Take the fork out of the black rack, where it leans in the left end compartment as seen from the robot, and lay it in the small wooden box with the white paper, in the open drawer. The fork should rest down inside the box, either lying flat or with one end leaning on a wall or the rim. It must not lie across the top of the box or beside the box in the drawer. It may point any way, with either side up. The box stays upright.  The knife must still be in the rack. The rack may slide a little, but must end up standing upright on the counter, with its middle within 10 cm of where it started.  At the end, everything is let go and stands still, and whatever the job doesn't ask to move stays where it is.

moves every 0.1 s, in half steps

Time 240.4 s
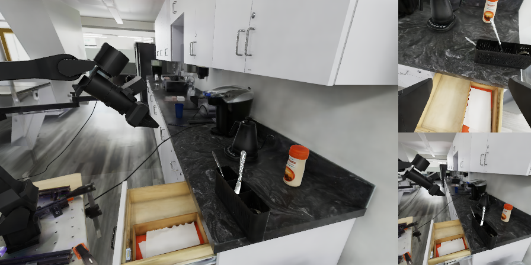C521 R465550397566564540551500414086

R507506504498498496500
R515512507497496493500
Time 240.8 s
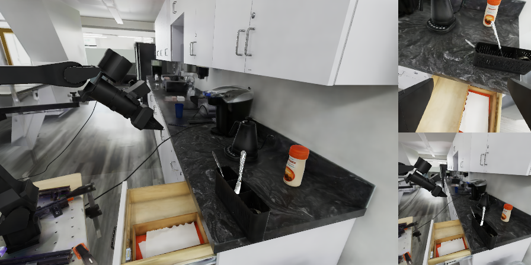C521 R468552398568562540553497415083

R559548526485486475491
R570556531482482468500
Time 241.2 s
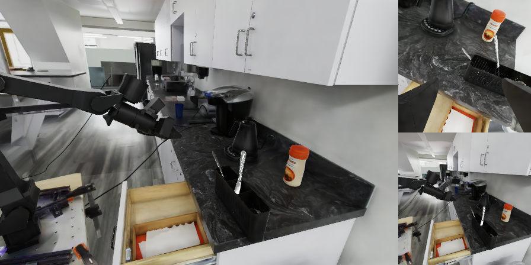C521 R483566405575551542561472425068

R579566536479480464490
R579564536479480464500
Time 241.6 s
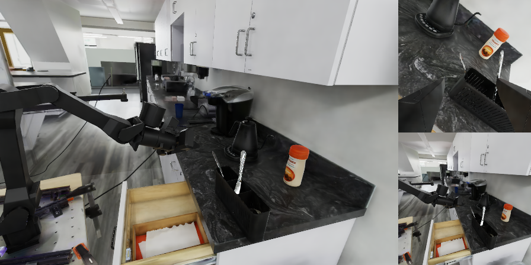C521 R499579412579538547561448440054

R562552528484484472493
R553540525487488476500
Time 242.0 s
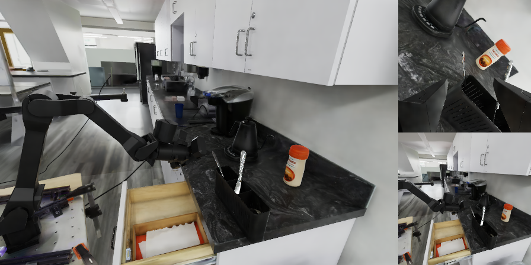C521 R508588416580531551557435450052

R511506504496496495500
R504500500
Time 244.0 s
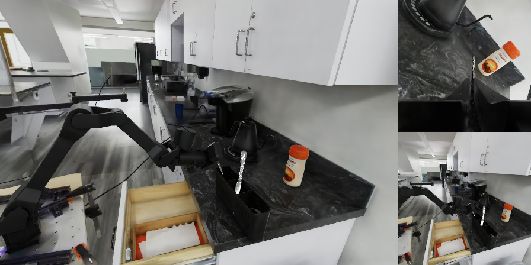C521 R523596425580530552556433451002

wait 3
R498494503
R496488507
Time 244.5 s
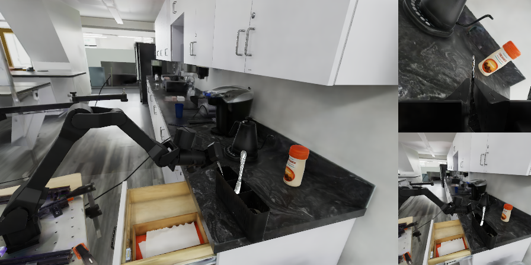C521 R522596425580530552556433452002

R491466511
R488446516
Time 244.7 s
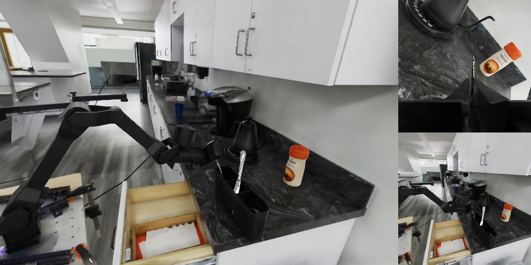C521 R521593427580531552557433452002

R484420523
R484404523
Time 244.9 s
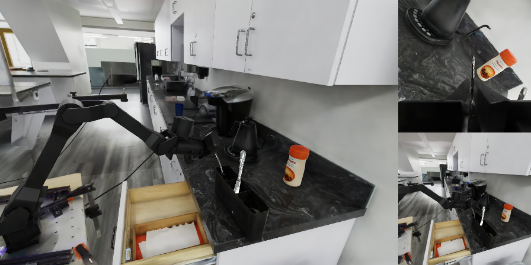C521 R519585429580531552557433452002

R484398523
R484400519
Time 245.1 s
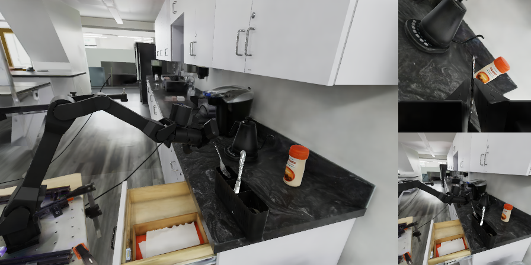C521 R518576432580531552557433452002

R489424514
R492448509
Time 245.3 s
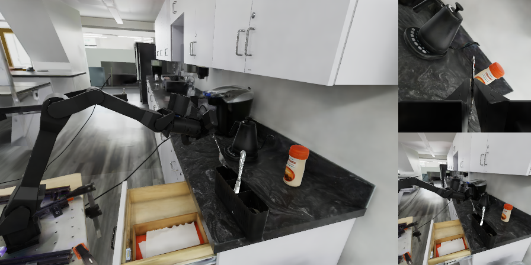C521 R517569434580531552557433452002

R497474505
R500488500
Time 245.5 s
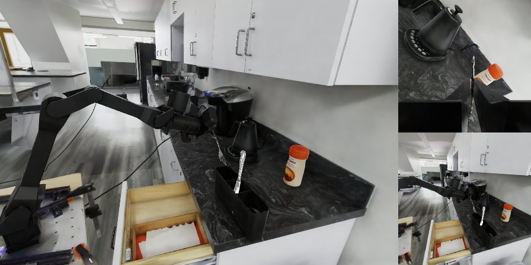C521 R516567434580531552557433452002

R501494498
R502496497
R501494498
R501494498
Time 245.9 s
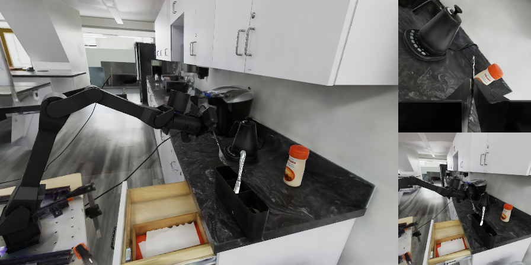C521 R516567434580531552557433452002

hold
hold
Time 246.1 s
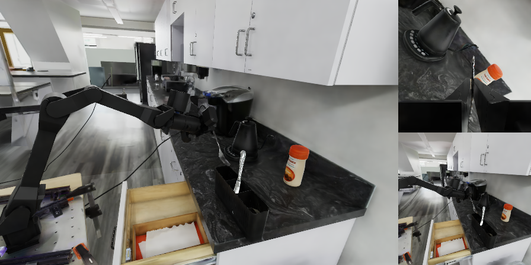C521 R516567434580530552557433452002

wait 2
R491504492494498499498
R483504485488498500498
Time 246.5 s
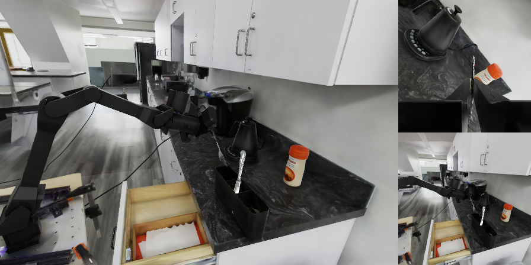C521 R515567433580531552557432454002

R462510470474494501498
R446514458465490500498
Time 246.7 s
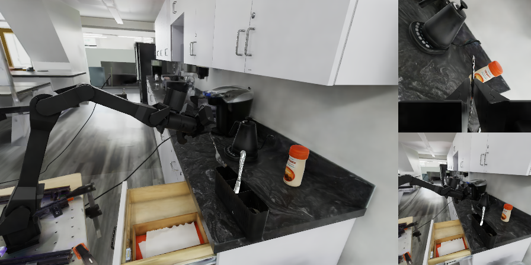C521 R511568429578536551558428462002

R426524441450482498498
R414530430442478500498
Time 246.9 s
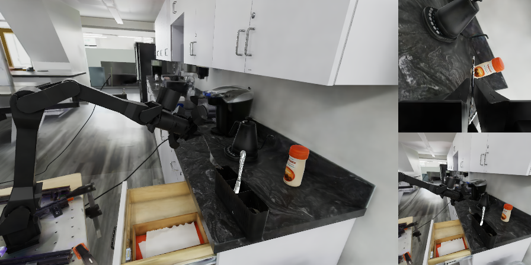C521 R503570423575545548560422479002

R407538426436474501498
R407544426433470502498
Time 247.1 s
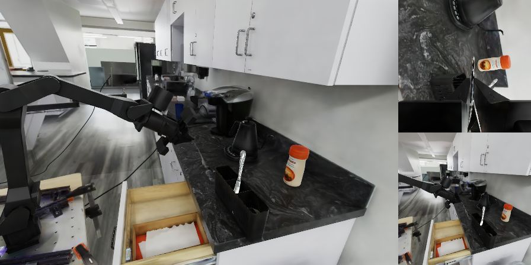C521 R494573416570556545561421503002

R412552429435464503498
R416558431436462506498
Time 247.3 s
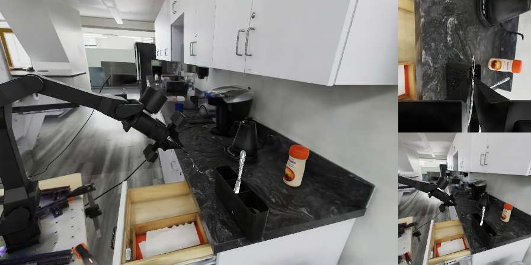C521 R485578408564566540560425528002

R423566435440460506498
R427570440443456510498
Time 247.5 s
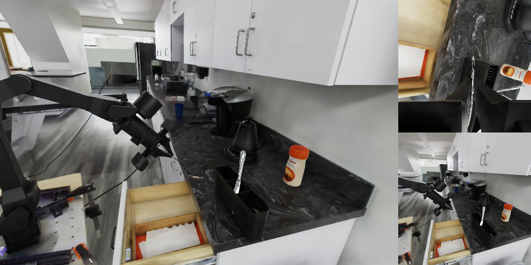C521 R477585402556575534556435551002

R433578444446452512498
R437582446448450513498
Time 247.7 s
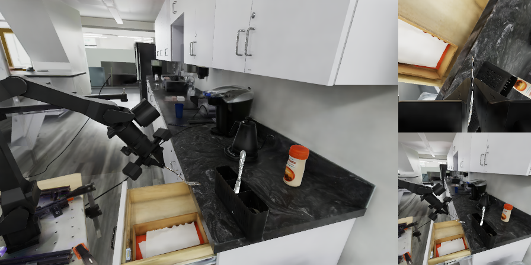C521 R470593396547583528548448571002

R442592453451448515498
R449596457455446517498
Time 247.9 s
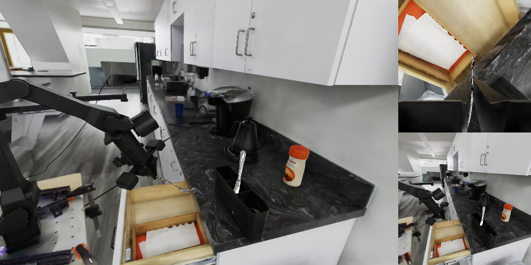C521 R465601392538590523536463586002

R455604462458442519498
R459610464462442521498
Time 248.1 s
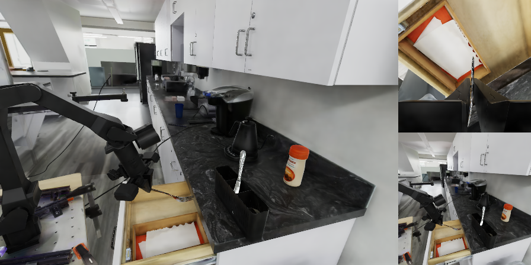C521 R460612388527595516519478596002

R465616469467442524498
R472616474470442526498
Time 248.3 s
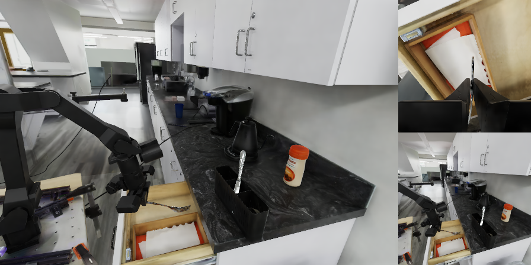C521 R457624385516598510501489599002

R479598480478452522498
R483582485482458517498
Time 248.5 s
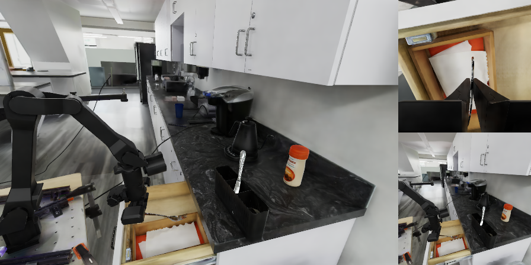C521 R455633383507600505485496599002

R489558491488474512498
R494540494492482509498
